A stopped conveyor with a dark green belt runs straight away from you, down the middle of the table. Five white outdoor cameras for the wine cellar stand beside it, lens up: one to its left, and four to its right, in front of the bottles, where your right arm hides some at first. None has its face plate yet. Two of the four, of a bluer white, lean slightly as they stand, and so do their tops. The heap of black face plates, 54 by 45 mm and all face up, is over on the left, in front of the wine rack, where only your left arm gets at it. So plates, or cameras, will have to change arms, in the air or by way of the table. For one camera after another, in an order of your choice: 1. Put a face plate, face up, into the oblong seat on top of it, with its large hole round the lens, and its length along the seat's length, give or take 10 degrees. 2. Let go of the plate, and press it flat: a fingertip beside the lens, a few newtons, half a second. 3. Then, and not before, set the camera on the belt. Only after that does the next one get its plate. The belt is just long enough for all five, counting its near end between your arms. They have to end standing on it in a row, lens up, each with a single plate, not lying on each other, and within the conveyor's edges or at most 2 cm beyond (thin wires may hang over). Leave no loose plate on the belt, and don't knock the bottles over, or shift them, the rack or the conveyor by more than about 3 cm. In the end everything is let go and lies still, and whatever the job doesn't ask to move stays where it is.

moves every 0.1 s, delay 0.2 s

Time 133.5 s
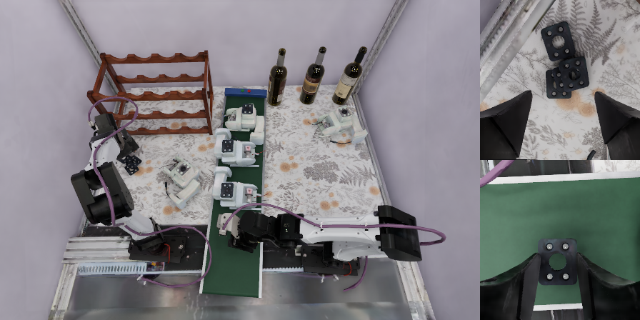C562 R493721301428569510514499599043 L382728378462583541574501567074

R524431550500511502500
R523434555500511503500
R522445564501513505500
R520455572502514505500
R522474576503514505500
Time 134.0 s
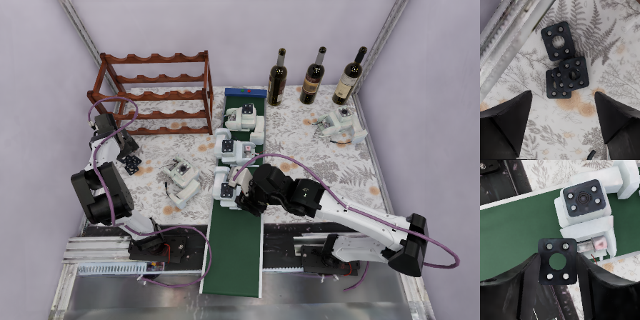C562 R501696326432568527535499594043 L382728378462583541574501567074

R522482579504513506500
R527489578505513507500
R528489579507512507500
R532486578509512508500
R536483578511511508500
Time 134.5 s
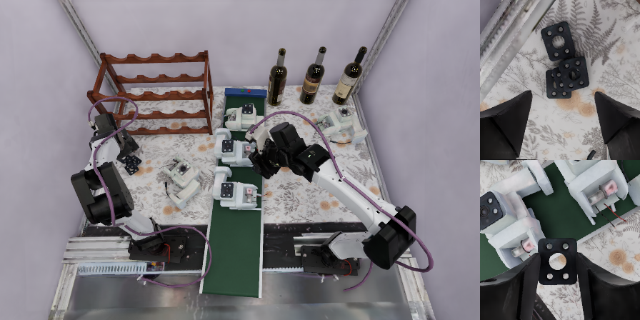C562 R514698353442572539557501582043 L382728378462583541574501567074

R542482575512511507500
R547482573512511506500
R552482569512511506500
R557482566512511505500
R562483560512511504500
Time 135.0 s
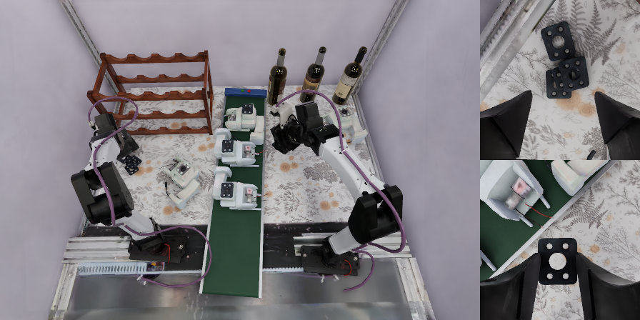C562 R537705382453572551575502566043 L382728378462583541574501567074

R565482557512510504500
R568483552512510503500
R571483548512510502500
R574484542512510502500
R576484537511509501500
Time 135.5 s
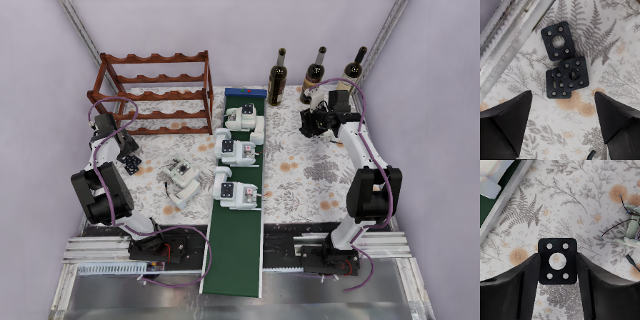C562 R563709399463572559586502550043 L382728378462583541574501567074

R578483532511509501500
R580483529511509500500
R571484523510508500500
R562485519509507500500
R541486518508504500500
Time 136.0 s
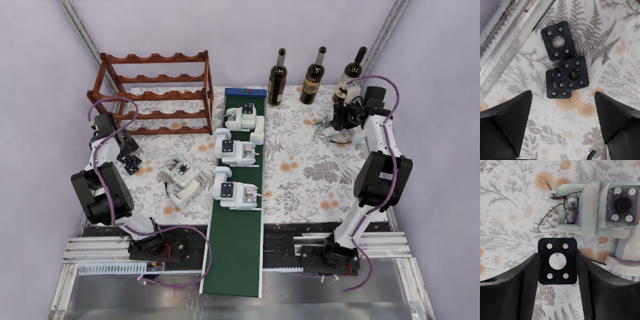C562 R600714409477570567595502531043 L382728378462583541574501567074

R524487519507502500500
R508487518507499500500
R500486518507498500500
R497483515507498500500
R497478514508498500500
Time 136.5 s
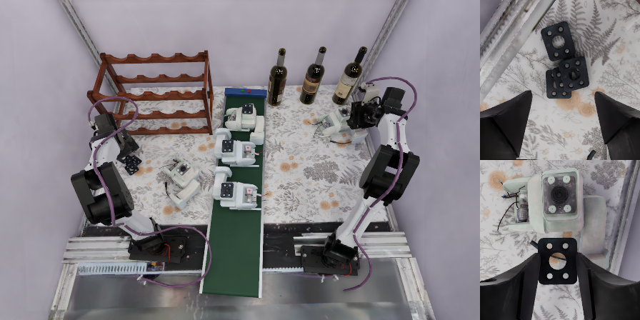C562 R612718412481571568597502524043 L382728378462583541574501567074

R497476513508498500500
R497475513508498499500
R497475513508498499500
R496476512508498500500
R496479511507498500500
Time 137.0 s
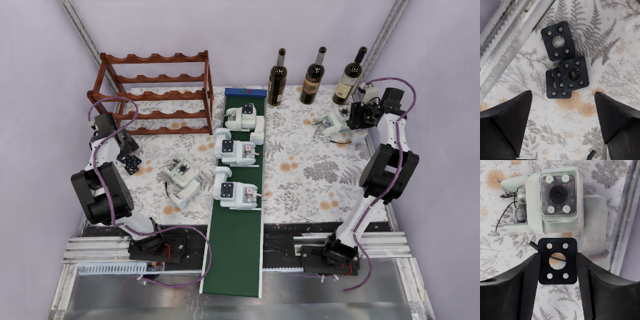C562 R612718413481571568597502524043 L382728378462583541574501567074

R495485508506498500500
R496488506505499500500
R498491504503499500500
R499492502
R501494500
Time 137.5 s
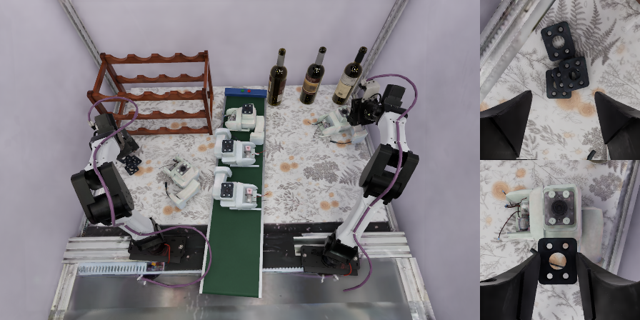C562 R611714416480567572596501527043 L382728378462583541574501567074

R501495499
R501497499
R501497499
R501497499
R500497498
R500498498
R500498498
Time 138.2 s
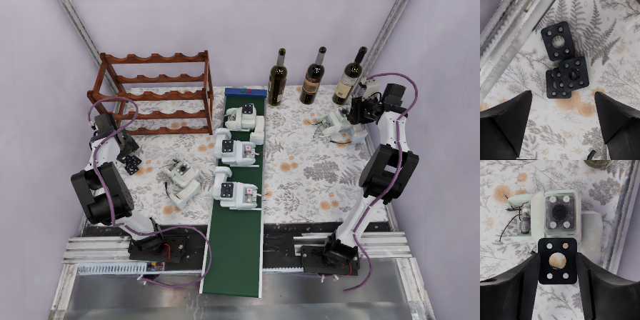C562 R611713416480566572596501527043 L382728378462583541574501567074

R500499498
hold
hold
R500502498
R500502498
R500503498
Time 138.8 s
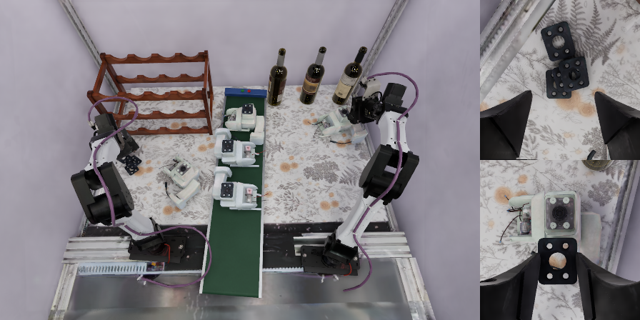C562 R611712416480566573596500527043 L382728378462583541574501567074

R501502499
R501502499
R501502499
hold
hold
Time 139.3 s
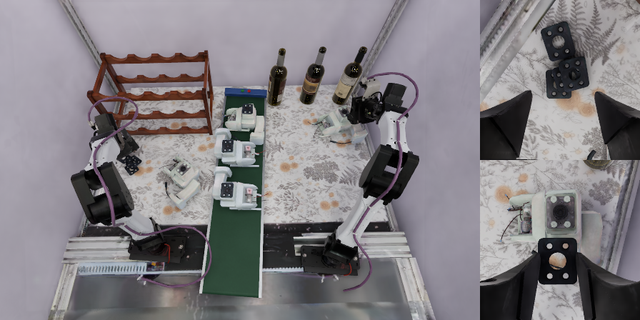C562 R611712416480566572596501527043 L382728378462583541574501567074

R499504507
R498506514498501501500
R495506531
R492510547
R490525544497500501500
R490537531495500501500
R495540512494501502500
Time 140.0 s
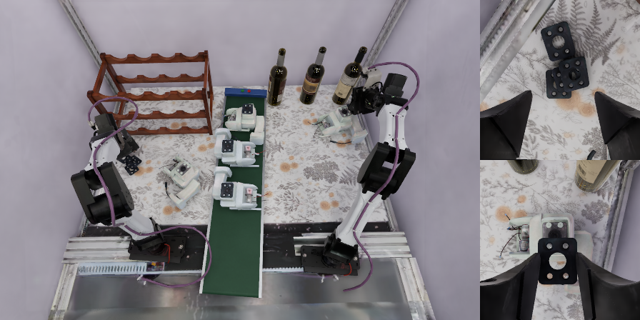C562 R610707429480562576596498527043 L382728378462583541574501567074

R500532506495501501500
R502523505497501500500
R502520504
R502520504
R502520504
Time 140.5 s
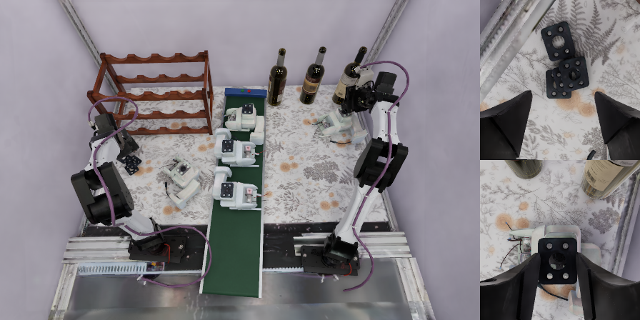C562 R608713430478564573596501528043 L382728378462583541574501567074

R502520504
R502520504
R502519504
R501515504
R501507503
R500499503
R499496502
R499496501
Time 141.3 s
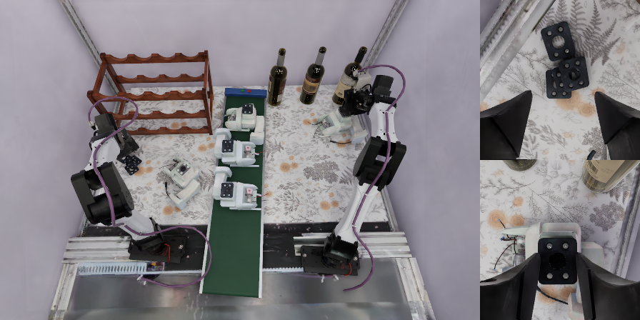C562 R609718431479567572596502527043 L382728378462583541574501567074

R499497500
R499497500
R499498500
R499498500
R499498499
R499498499
R500498499
R500498499
hold
R499499499
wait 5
R500498500
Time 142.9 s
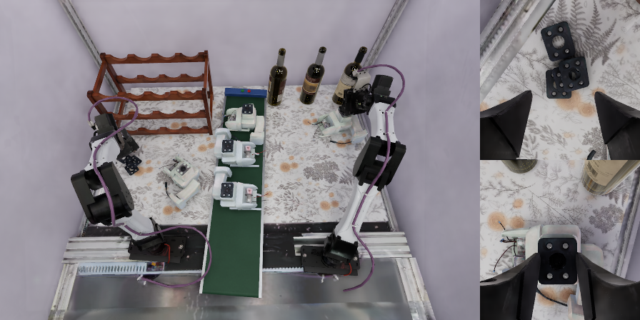C562 R609719431479566572596501527043 L382728378462583541574501567074

R499498500
R499498500
R499497500
R499497500
R499497500
R499497499
R499497499
R500497499
R500498499
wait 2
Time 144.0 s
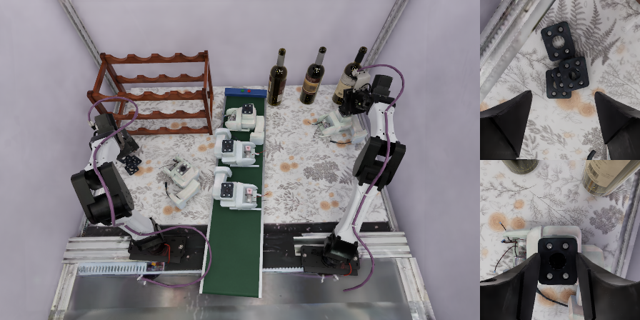C562 R608718432479566572596501527043 L382728378462583541574501567074

hold
R501504499
R501506499498500500500
R501506499
R501506499
R501505500498500500524
R501505500499500500524
R501504501499500500519
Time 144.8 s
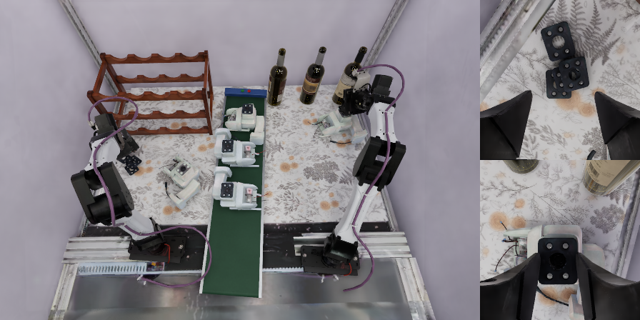C562 R608718431479566572596501527045 L382728378462583541574501567074

R502504502
R501503502
R502503502
R501504502
R501500499498500500500
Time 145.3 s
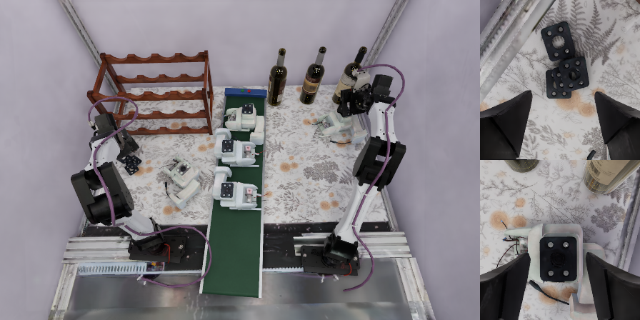C562 R608717431479566572596501527066 L382728378462583541574501567074

R500496497497501501500
R499484498499501500500
R498474498502501499500
R488485490
R478496482
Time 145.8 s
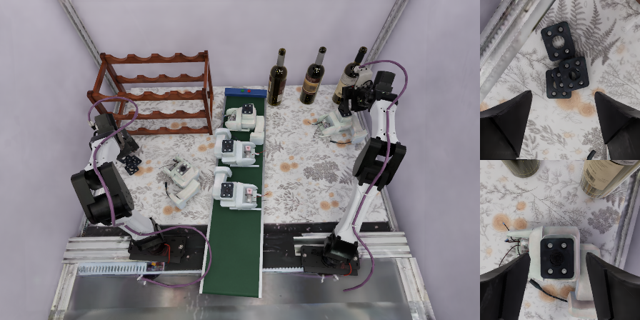C562 R608712432480566573596500527066 L382728378462583541574501567074

R476505479
R480503486503500500500
R491499498505500499500
R499500502504501499500
R502497502504501499500
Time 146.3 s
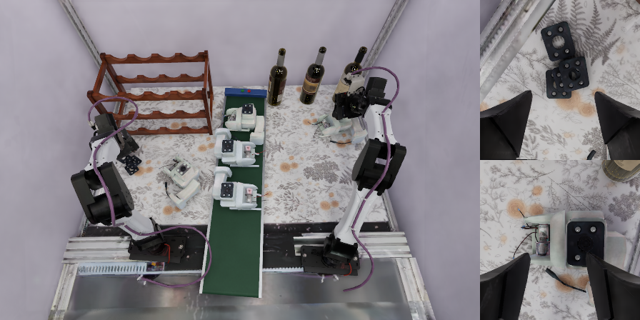C562 R601718424478569569596503528066 L382728378462583541574501567074

R501496501503501500500
R500497500
R500496500
R500496500
R500496500
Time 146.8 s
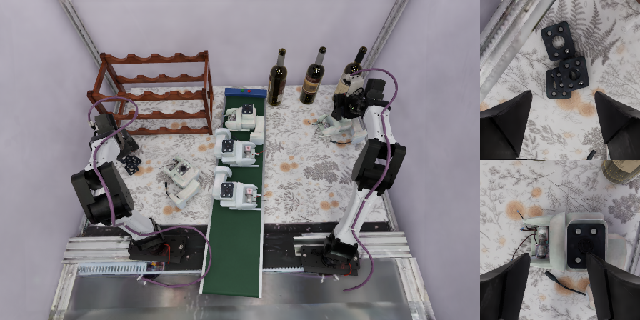C562 R601718425478568570596502528066 L382728378462583541574501567074

R500496499
R500495499
R500495499
R501495500
R501496500
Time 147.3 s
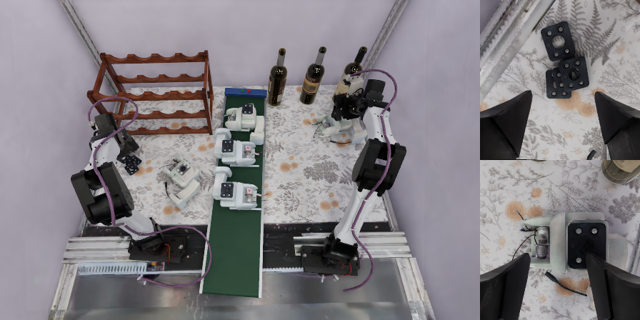C562 R601718425479568570596502527066 L382728378462583541574501567074

R501497500
hold
hold
hold
hold
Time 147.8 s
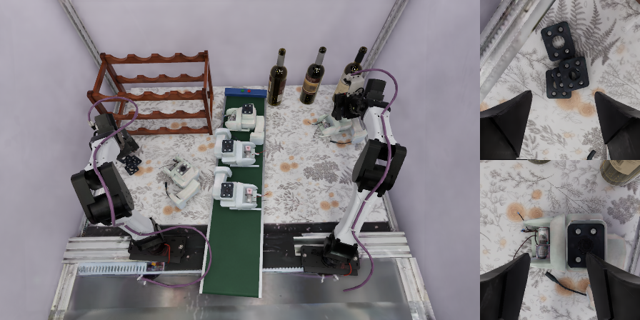C562 R601717425479567571596502527066 L382728378462583541574501567074

R500510499498500500500 L498503506500493504494
R500521497496501501500 L497505512499486508494
R498533489490501503500 L501520518495480512487
R496545481485502504500 L505535525492477514491
R496547479484502505500 L502544517491482510493
R495554475481502505500 L496543505493487507500
R495553476481502505500 L490528496496492504500
